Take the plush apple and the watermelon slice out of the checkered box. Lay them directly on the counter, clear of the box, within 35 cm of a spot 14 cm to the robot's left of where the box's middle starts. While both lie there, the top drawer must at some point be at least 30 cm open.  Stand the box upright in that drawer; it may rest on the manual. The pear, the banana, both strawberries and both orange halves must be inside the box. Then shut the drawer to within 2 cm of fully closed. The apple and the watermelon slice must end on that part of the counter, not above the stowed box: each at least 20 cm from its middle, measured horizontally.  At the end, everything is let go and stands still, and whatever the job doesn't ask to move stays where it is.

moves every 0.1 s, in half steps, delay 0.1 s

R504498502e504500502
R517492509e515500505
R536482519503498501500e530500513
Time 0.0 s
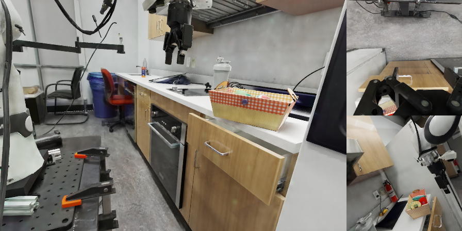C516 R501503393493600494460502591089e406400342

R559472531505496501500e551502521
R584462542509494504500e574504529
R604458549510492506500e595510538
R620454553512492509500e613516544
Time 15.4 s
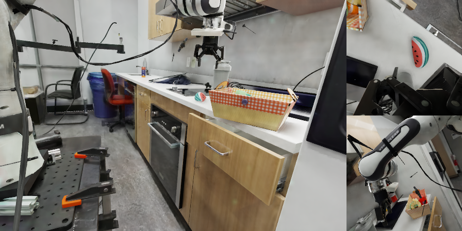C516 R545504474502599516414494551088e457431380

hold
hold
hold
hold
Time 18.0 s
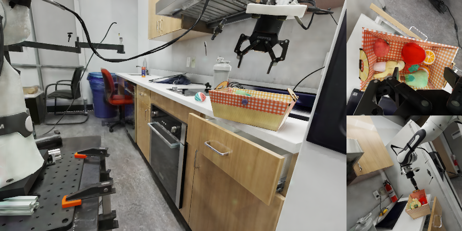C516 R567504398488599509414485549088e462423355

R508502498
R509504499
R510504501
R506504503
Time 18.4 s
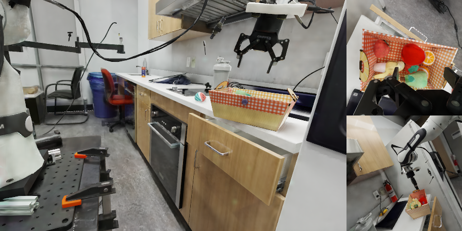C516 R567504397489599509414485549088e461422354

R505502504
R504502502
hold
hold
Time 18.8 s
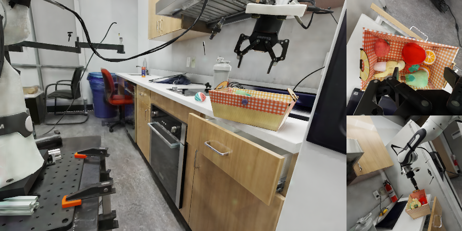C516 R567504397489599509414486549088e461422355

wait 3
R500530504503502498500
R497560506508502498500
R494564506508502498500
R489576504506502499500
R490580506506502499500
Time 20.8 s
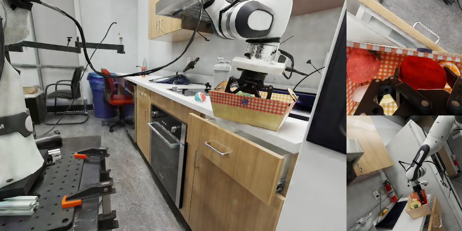C516 R565538401492599513415486550080e465427356

R497498511503498501460
R497500511503498501460
R496500509503498501460
R496500509
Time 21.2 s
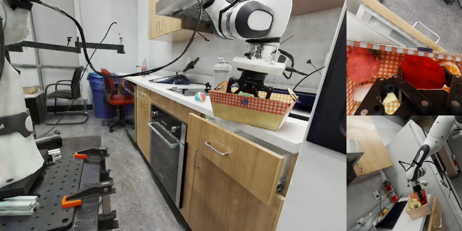C516 R565538401492599513415486550075e465427356

R498500508
R497500506
hold
R500472500
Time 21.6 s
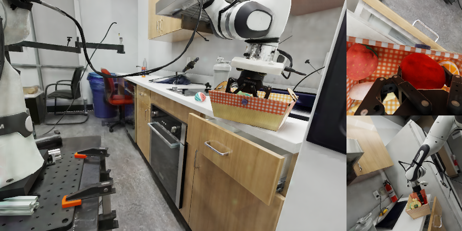C516 R565538402492599514414486549075e465427357

R501444497
R500406504
R499372510
R495344524
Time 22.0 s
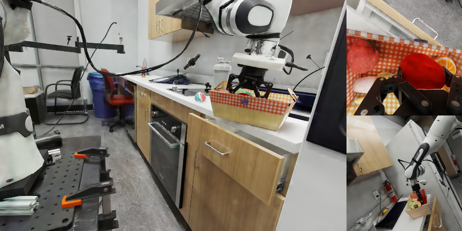C516 R566533403493599515414486549075e464426356

R496332533
R495330540498504504490
R497334543496506505490
R496386530493506504490
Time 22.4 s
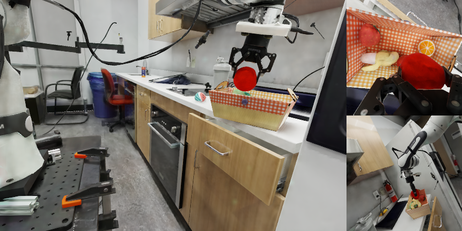C516 R566509409493598517413486547075e460422356

R498436513493506504490
R499478498493506504490
R499498489491506505490
R499500489491506505490
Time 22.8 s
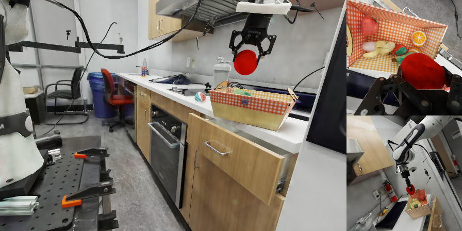C516 R566498413494598518413486547075e459421357

R499498489491506505490
R503496489492506502490
R504496491494504501490
R505498493
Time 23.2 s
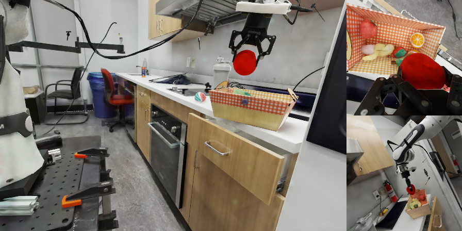C516 R565498412492598516414484549075e460422357

R502500496
hold
hold
hold
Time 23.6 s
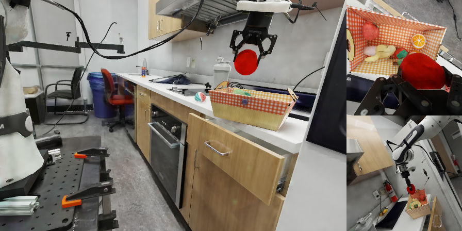C516 R566498412492599515415485550075e460423358

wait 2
R494500529
R490498559503498498490
R487498586506498499490
R485500603508498498490
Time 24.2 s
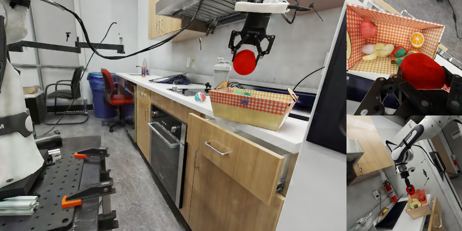C516 R565498415492599515414485549075e460423359

R488500608510500497490
R496502585510500497490
R500502585511500496490
R502502589511502496490
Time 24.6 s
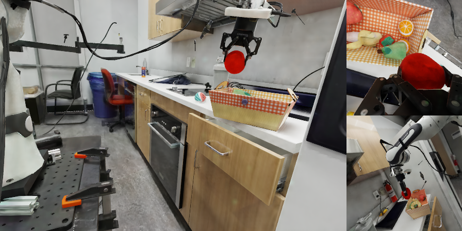C516 R561498429491598516414485548075e460425363

R502500600514502497490
R502500589512502498490
R503504593514500497490
R503508597514500497490
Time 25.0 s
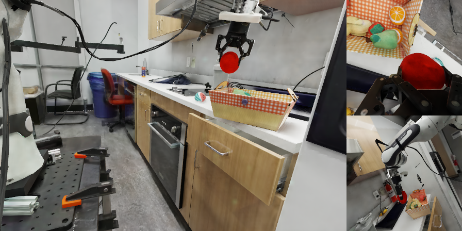C516 R560498440492598518413484547075e461427367

R501510606514502497490
R502508591512502498490
R503526586512502498490
R505542580511502499490
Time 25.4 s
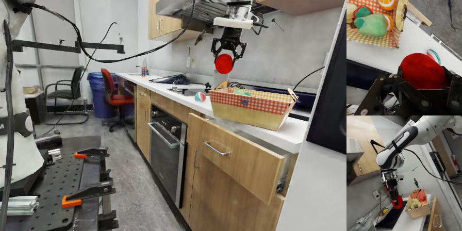C516 R558500452492598520413484546075e463432372

R506558582511502499490
R508548567508502498490
R511560551506500499490
R512568537
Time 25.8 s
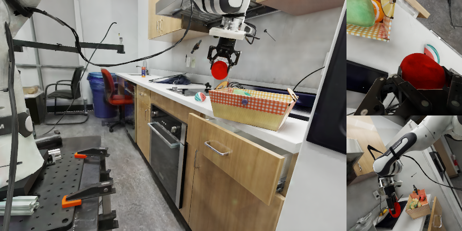C516 R556507461491597521413482546075e465437376

R516582528503502498490
R515570522
R513574518503500498490
R512578516
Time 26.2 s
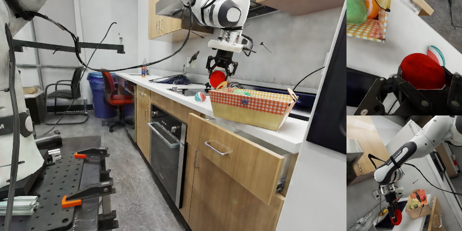C516 R556519464490597521413481546075e467442378

R511564515
R510574513
R508580509
R507560508
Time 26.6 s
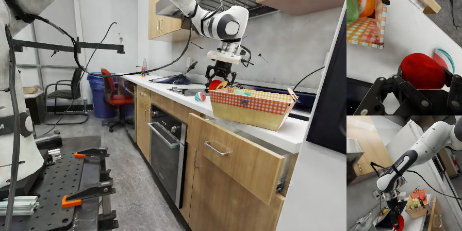C516 R557530465490597520414481547075e469446380

R506544506
R506528506504498495490
R505512504504498495514
R505504504504498495514
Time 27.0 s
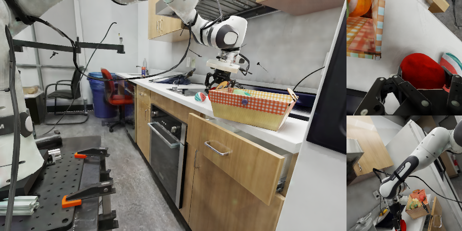C516 R557537465490597520414481547075e470449380

R505502504504498495514
R505500504504498495507
R505500504504498495500
R505500504504498495500
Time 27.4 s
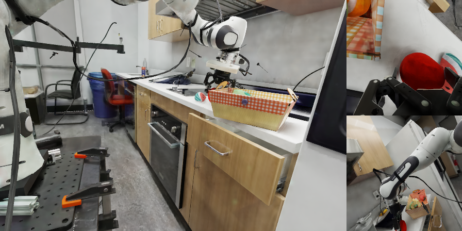C516 R557538465490597520414481547089e470449380

hold
hold
hold
R496496498
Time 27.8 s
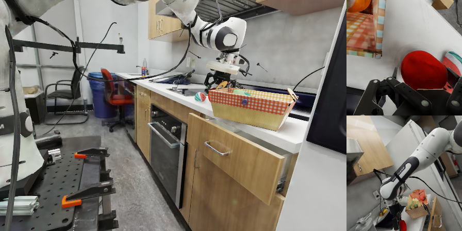C516 R558538466492597522413482547089e470449380

R495494496
R499472491
R502454487
R500418477
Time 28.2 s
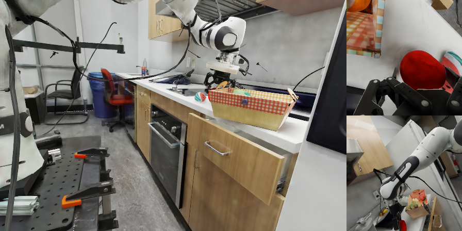C516 R558537466492597522413483546089e469448380

R493390467499496503500
R464378456498488504500
R436378449497482506500
R414386446497478506500
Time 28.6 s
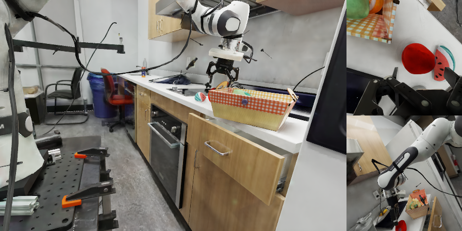C516 R559522463494597523411484544089e467441377

R400392442497476506500
R420428453497482506500
R443462466497490506500
R466490478498496508500
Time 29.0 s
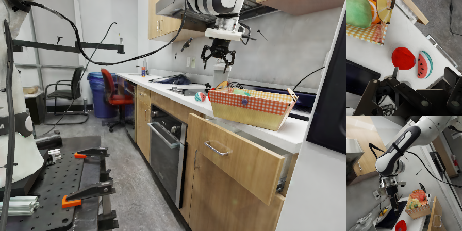C516 R549506458492597521407485534089e460428371

R480506486499498510500
R489508493501500509500
R493504495502500508500
R496498500501500506500
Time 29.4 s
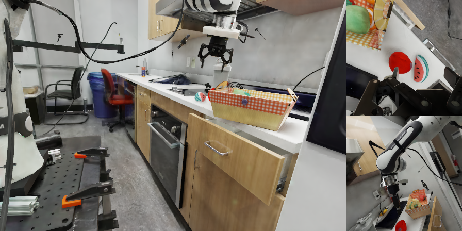C516 R546507455491598519407485533089e457425370

R498496504
R500494507
R502494508
R504496507
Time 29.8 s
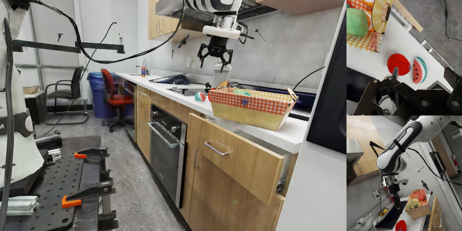C516 R545506455489597520407482533089e458425370

R506500506
R505502504
R505504504
R504504502
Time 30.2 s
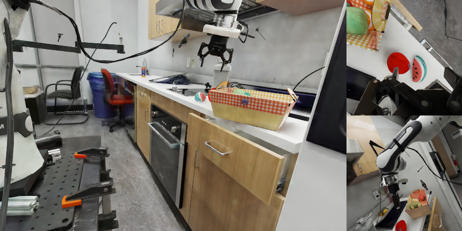C516 R545506455488597520407482533089e458425370

R501504502
hold
hold
hold
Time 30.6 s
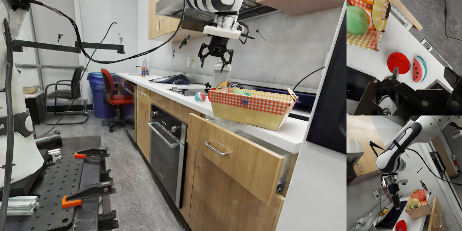C516 R545506456488597520407482533089e458426370

hold
R482504476494494490460
R465508451489488481460
R457510441486486476460
R446510422482484469460
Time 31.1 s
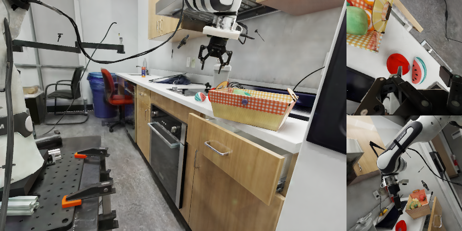C516 R544507454490598519406484530070e456424369

R438510411479482464467
R437508409479482464477
R433510403479480464487
R431510396478478462500
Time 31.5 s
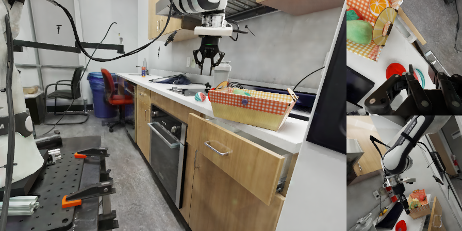C516 R537509446501600510403499523034e447415365

R439510401482480464500
R438514400481480463500
R435516399483480462500
R441516409485482465500
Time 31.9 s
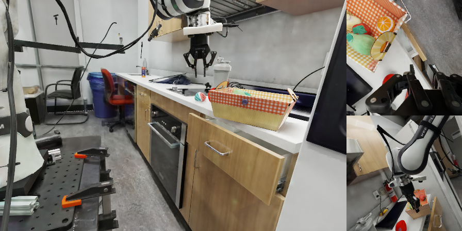C516 R530511435515599500402515511032e436408360

R441524409485482465500
R445532412485482462500
R450534420487484466500
R453546426488484468500
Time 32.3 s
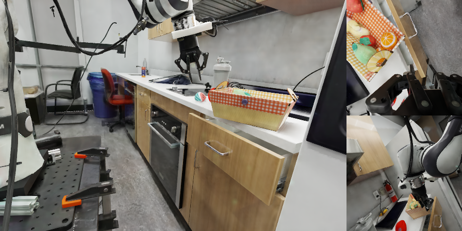C516 R525516424530595492405530498032e427404355

R458554430488482468500
R461560432491482468500
R467572438492482470500
R474578443494482473500
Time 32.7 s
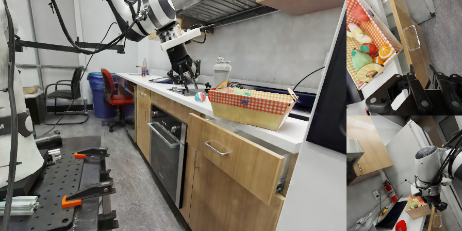C516 R521524414546588487411544486032e423403353

R479582447494484478500
R480570465498488485500
R483578470499488487500
R489584472499486487500
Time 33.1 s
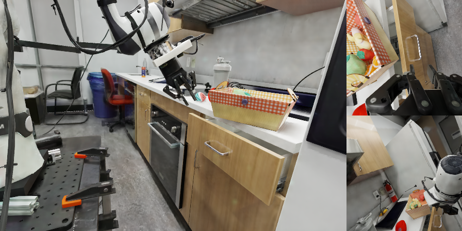C516 R520534406558580484419554476032e427404354

R490594467497486486500
R488582470497490490500
R500582472498492492500
R514582476499492494500
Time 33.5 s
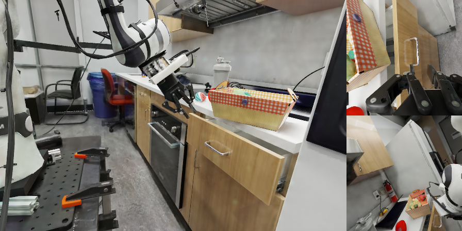C516 R521545402565575485425559469032e434407357

R526584476500492493500
R523576480500496496500
R523570484
R523562492
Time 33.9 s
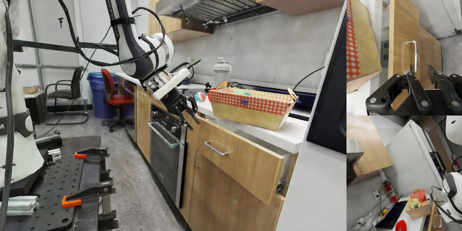C516 R526555398569571485429561465032e442411360

R521552497
R518546495
R513540495
R506534494
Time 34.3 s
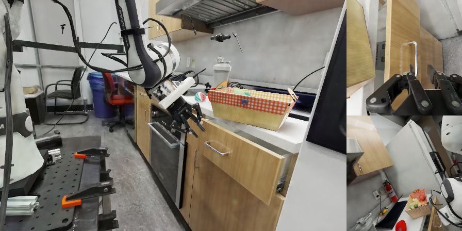C516 R531561397569571485429561465032e449416363

R501530495
R500528496
R499526494
R499526494
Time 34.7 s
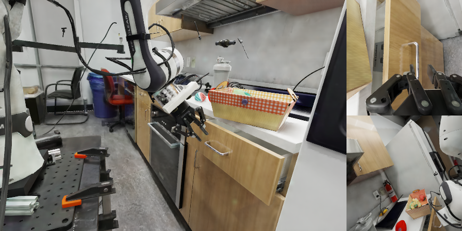C516 R534564397569571485429561465032e452418363

R494524494
R490520494
R486516496504498502500
R484512496
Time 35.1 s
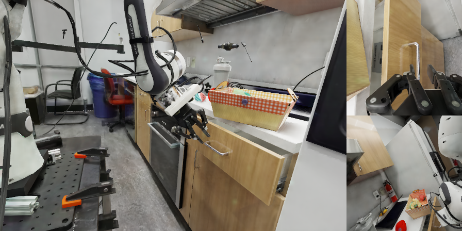C516 R535565397569571485429561465032e454420364

R484510496
R484508496
R485506495
R486504496
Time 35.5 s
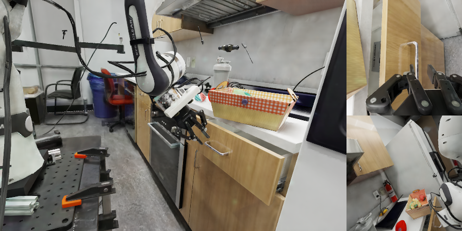C516 R535567397569571486430562465032e455420364

R492500498
R495498499
R496496500
R498496501
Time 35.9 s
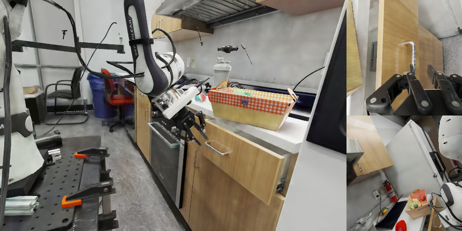C516 R533567396569571486429561465032e455420364

R498494501
R500494500
R500494500
R500494500
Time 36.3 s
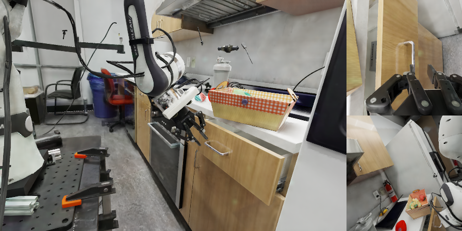C516 R533567396568572487429561465032e455420364

R500496500
hold
hold
hold
